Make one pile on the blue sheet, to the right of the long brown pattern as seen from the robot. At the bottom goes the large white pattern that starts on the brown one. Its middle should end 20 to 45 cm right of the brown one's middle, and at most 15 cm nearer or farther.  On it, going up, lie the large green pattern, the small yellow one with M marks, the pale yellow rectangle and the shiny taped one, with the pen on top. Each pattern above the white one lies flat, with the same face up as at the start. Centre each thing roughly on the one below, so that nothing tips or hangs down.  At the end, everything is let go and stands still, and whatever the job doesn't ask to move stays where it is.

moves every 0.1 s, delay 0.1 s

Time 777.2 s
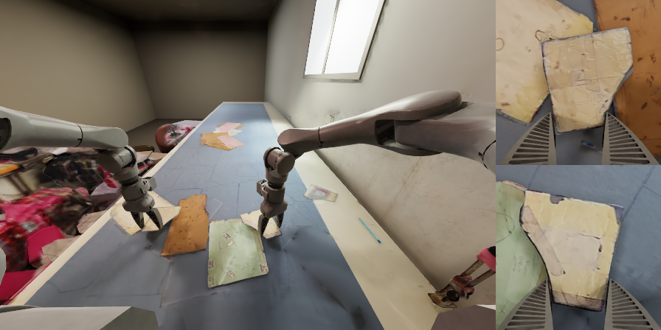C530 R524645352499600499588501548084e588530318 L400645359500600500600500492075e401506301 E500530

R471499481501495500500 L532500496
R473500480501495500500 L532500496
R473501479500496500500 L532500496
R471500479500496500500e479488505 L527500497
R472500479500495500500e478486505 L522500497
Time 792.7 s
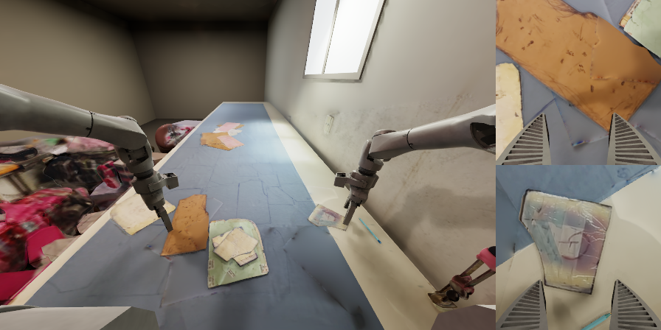C530 R619647373501600501554499584102e619526298 L415637358501600500572500430094e403496298 E500530

R496511494499504501500
R497511496
R498510497500502500500
R498508497
R498507497499502501500
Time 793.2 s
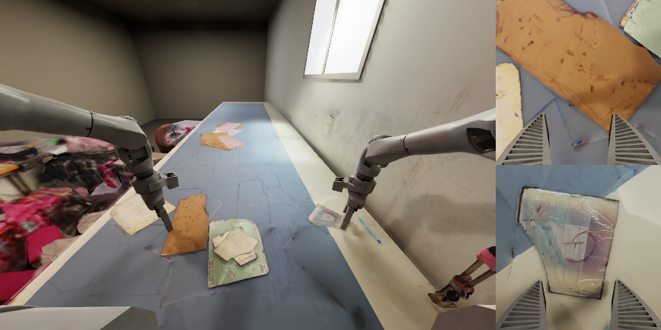C530 R618651372501600500556499583102e619528298 L415637358501600500572500430094e403496298 E500530

R498506497
R498506498
R497506499
R498505501
R498504501
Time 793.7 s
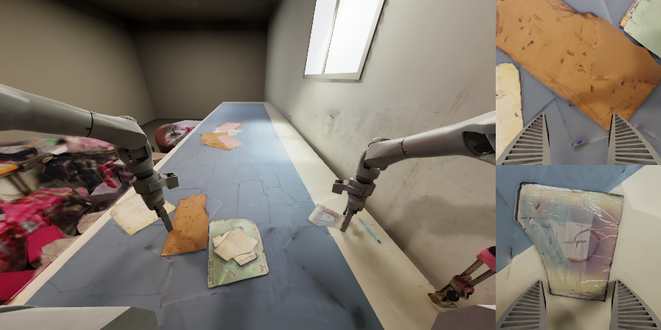C530 R618654371500600499557500582102e619529298 L415637358501600500572500430094e403496298 E500530

R498502500
R498501500
R498501500
R498501500
hold
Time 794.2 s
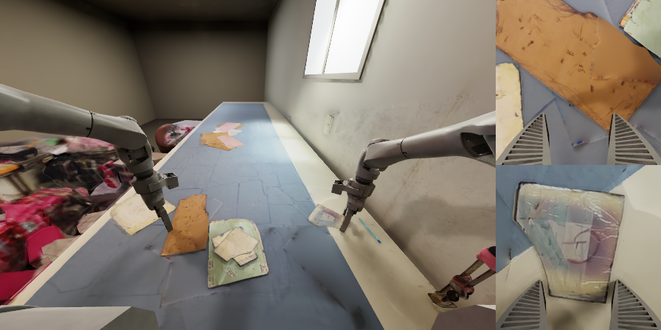C530 R618654371500600499558501582102e618530298 L415637358501600500572500430094e403496298 E500530

hold
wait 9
R500500500500500500495
R500500500500500500495
R499500500500500500489
R499500499500500500489
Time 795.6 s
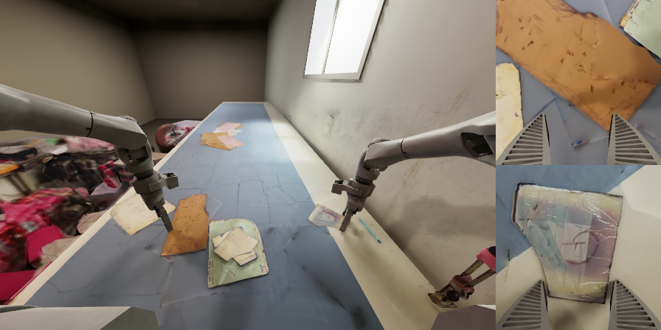C530 R618654371500600500558500582095e618529298 L415637358501600500572500430094e403496298 E500530

R499500499500500500489
R500499498499500500489
R501499498499501499495
R502499499500501499495
R502499500500500499495
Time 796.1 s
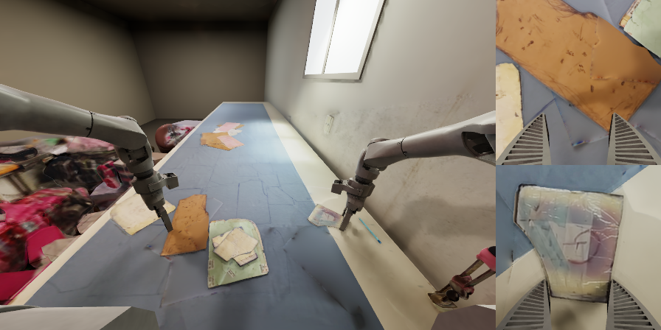C530 R617654371500600500558500581089e619529298 L415637358501600500572500430094e403496298 E500530

R502499500500500500505
R502499500
R502499500
R502500499
R502500499
hold
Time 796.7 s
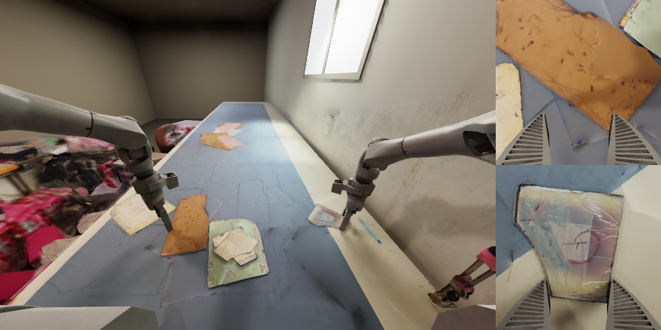C530 R617653371500600500558500581089e619528297 L415637358501600500572500430094e403496298 E500530

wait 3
R499492500500500500508
R498483499
R488479497
R478479495
R469487492
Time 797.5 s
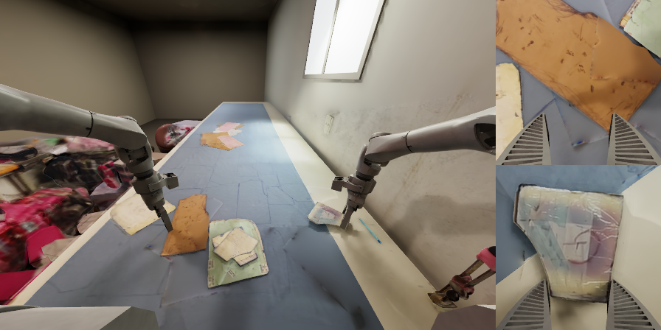C530 R613647369500600500558500582090e620525297 L415637358501600500572500430094e403496298 E500530

R466493491
R463497490
R463498490
R463499490e497507504
R463499490e497509505
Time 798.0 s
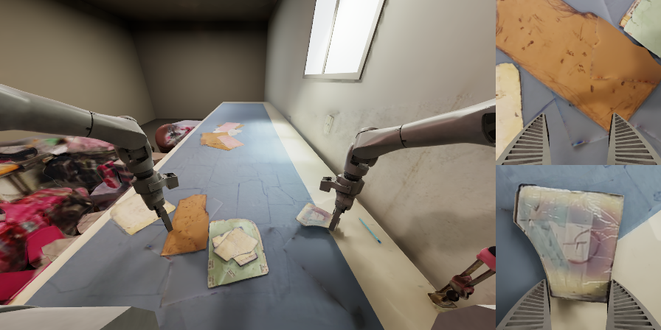C530 R595644365500600501558499582090e619522297 L415637358501600500572500430094e403496298 E500530

R466505483
R466504484
R464502486
R464502486
R464503486
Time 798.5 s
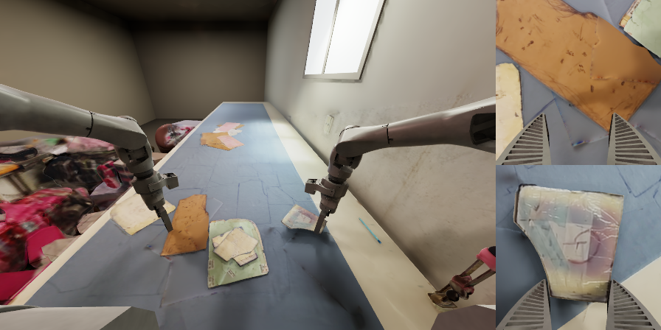C530 R578644359500600501559500581090e616525301 L415637358501600500572500430094e403496298 E500530

R464503486
R464502486
R465502486
R464502486e483495515
R464502486e481492515
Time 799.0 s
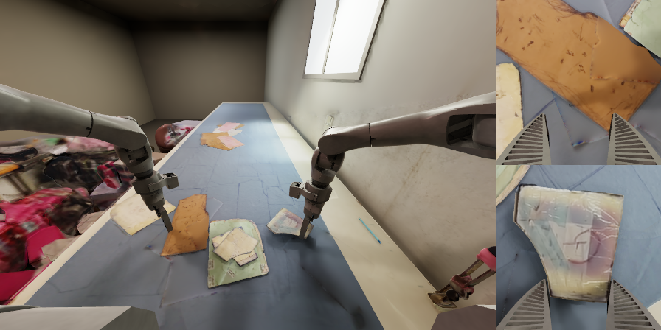C530 R561645352500600499559501581089e610526306 L415637358501600500572500430094e403496298 E500530

R463499492
R463499491
R462500489
R462501489
R461501489e475494514
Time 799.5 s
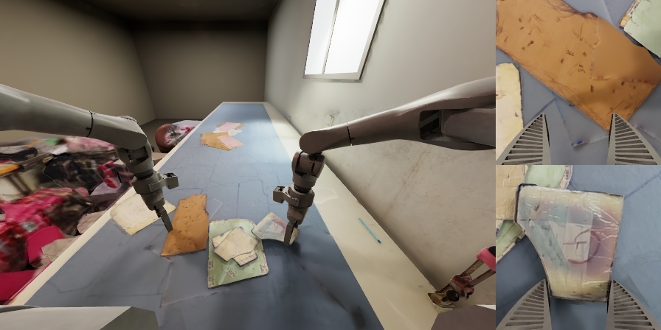C530 R544645347500600500559500581089e601524312 L415637358501600500572500430094e403496298 E500530

R461501489e474494514
R463500491
R463500491
R462500490
R461500488
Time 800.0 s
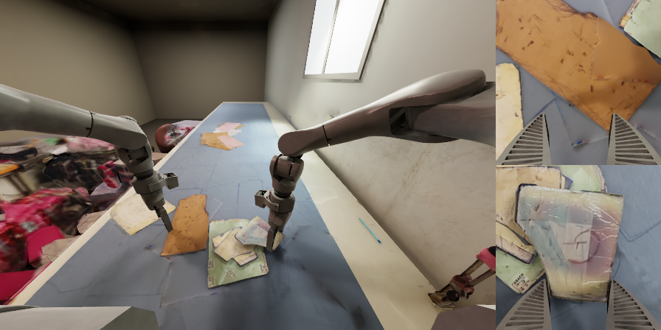C530 R526645342500600500559500581089e590523318 L415637358501600500572500430094e403496298 E500530

R461500488
R462501488
R475501493
R478502493
R477502493
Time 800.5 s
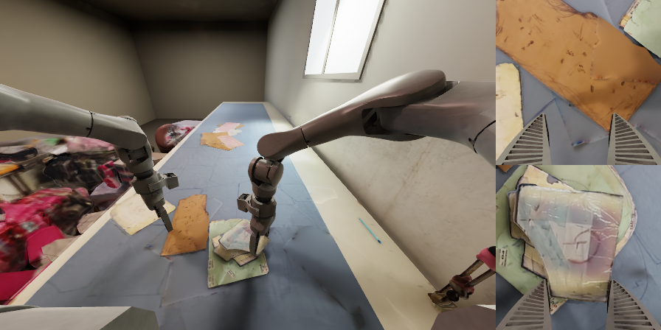C530 R513645338500600500558500581089e579523321 L415637358501600500572500430094e403496298 E500530

R476502492
R483501494e489509502
R486504495e492510502
R490507493
R491507494
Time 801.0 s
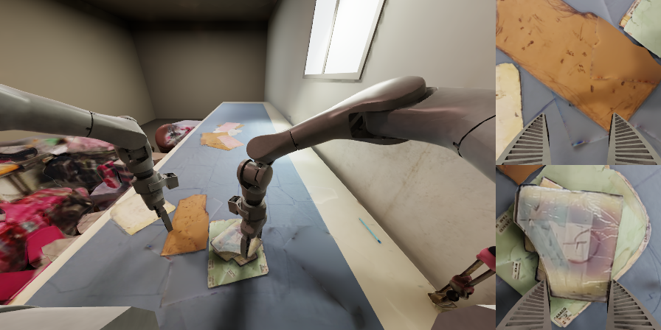C530 R505646336500600501558500581089e574525322 L415637358501600500572500430094e403496298 E500530

R492506496
R494505496
R496505497
R497505498
R498506498
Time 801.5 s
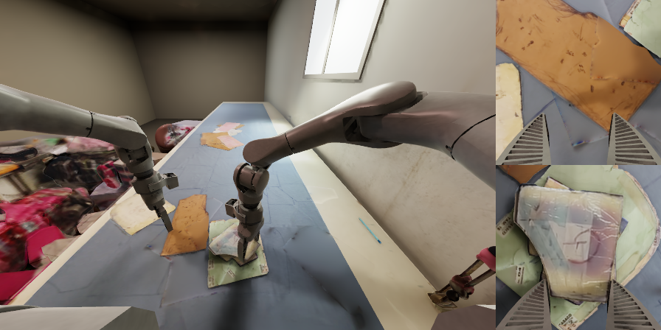C530 R503648335500600500558500581089e572527322 L415637358501600500572500430094e403496298 E500530

R499506498
R499506499
R499504499
R499503500
hold
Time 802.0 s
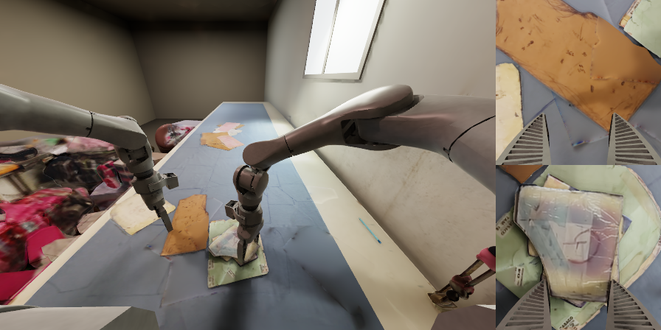C530 R503650335500600500558500581089e572528322 L415637358501600500572500430094e403496298 E500530

hold
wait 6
R500500500500500500518
R500500500500500500517
R500500500500500500511
hold
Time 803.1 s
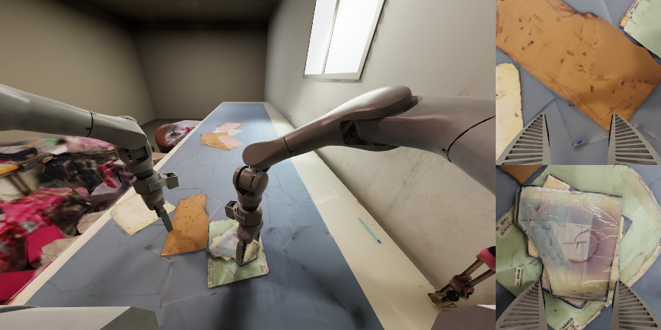C530 R503650335500600500558500581105e572528322 L415637358501600500572500430094e403496298 E500530

hold
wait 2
R503492501
R506484501
R518484504500500500495
R527487507500500500495
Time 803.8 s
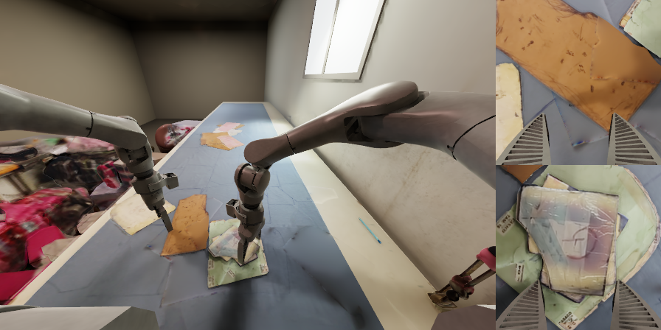C530 R506647335500600500558500581104e576526321 L415637358501600500572500430094e403496298 E500530

R533493509500503500492
R536497509501506501492
R536499509501507501492e538503490
R535498509502507501492e537505488
R535499508501507501492
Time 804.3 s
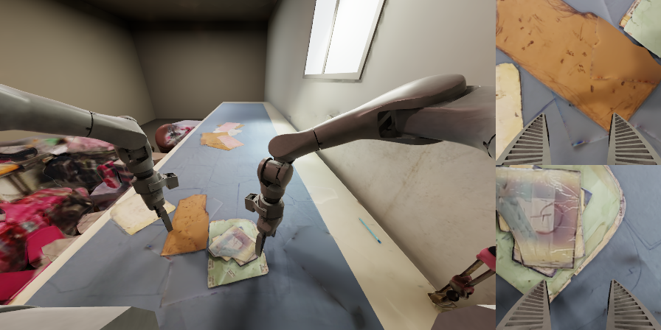C530 R524645339499600502564499577087e591525317 L415637358501600500572500430094e403496298 E500530

R535499507501507501492
R536500508501508501492
R535499509502508501492
R535499510502507502492
R535498509502507502492
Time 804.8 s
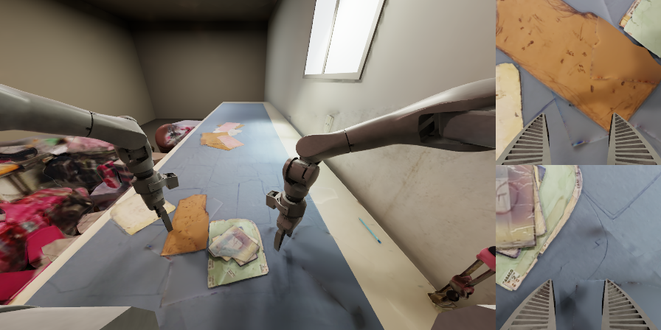C530 R541645342498600505573498568070e606526309 L415637358501600500572500430094e403496298 E500530

R536498508501508501492
R535498508501507501492e525509479
R535499508501507501492e524510478
R536501505501507501492
R535500506501507501492
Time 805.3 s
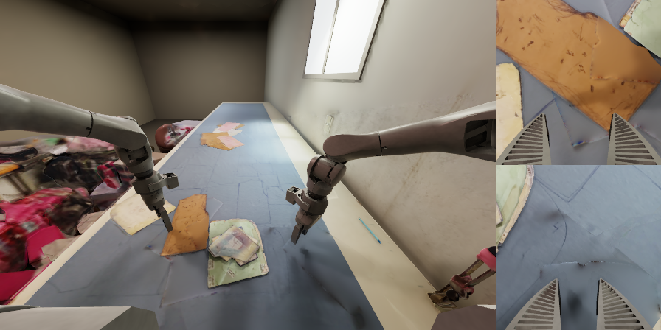C530 R558645346497600508581498559053e618528299 L415637358501600500572500430094e403496298 E500530

R536500506501507501492
R537499508501508501492
R537499507501508501492
R537499508502507501492
R537500507502507501492
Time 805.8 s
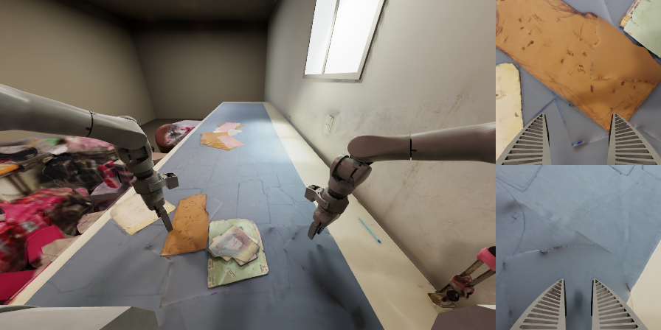C530 R575645350496599511587498549036e625530288 L415637358501600500572500430094e403496298 E500530

R537500507501508501492
R536499507501508500495
R537499508501507500500
R537499507501507501500
R537499507501508501500
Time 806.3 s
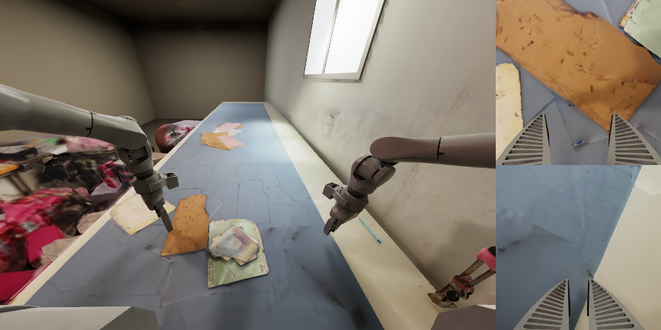C530 R593645353497599513592498538027e630532280 L415637358501600500572500430094e403496298 E500530

R536499508501508501500
R536499508502507501500
R536499508502507501500
R536498508502507501500
R536498509502507501500
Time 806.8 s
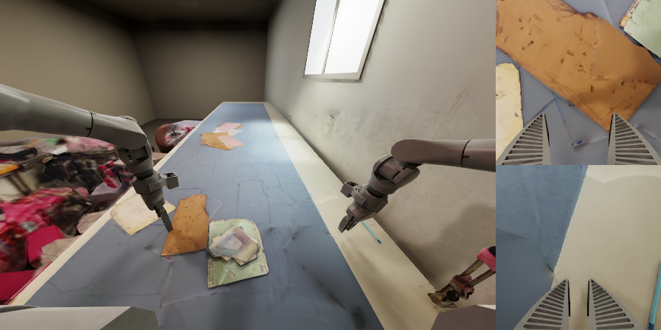C530 R611646356497599516596499527027e632533274 L415637358501600500572500430094e403496298 E500530

R536497509502508501500
R536497510502508501500
R536498511502507501500
R533498510502507501500
R521499506501505500500
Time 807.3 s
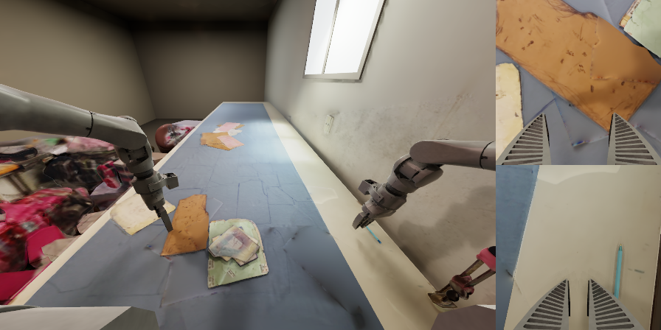C530 R628646360498598519599500515027e633534272 L415637358501600500572500430094e403496298 E500530

R518499505501504500500
R517499506501503501500
R518499506501503501500
R514499505501503500500
R509499504
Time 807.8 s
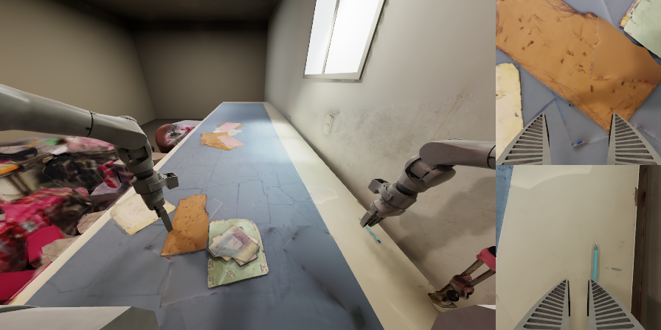C530 R636646361498598520600500509027e632534272 L415637358501600500572500430094e403496298 E500530

R507499504e499494504
R507499504500501501500e499493504
R506493510502502501500
R505496507
R505499502
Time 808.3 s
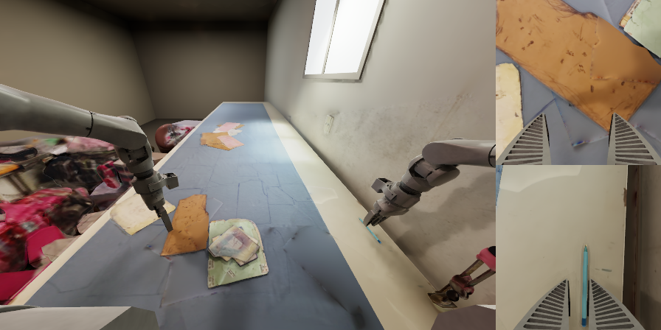C530 R640645362498598520600500507027e632533273 L415637358501600500572500430094e402496298 E500530

R505499502500501500500
R506499502
R503500501
hold
hold
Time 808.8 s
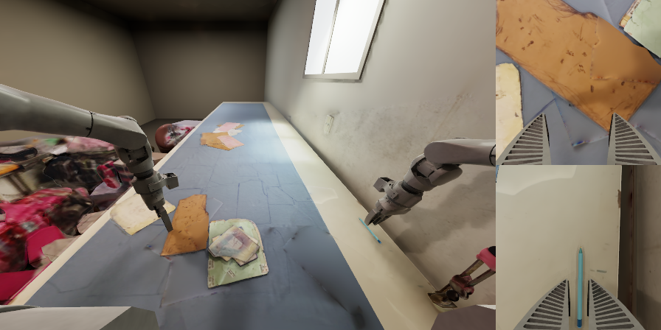C530 R641645363499598521600500506027e632533273 L415637358501600500572500430094e402496298 E500530

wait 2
R501507500500503500500
R502512500500504500500
R500510500
R499508501
R498508501500502501500
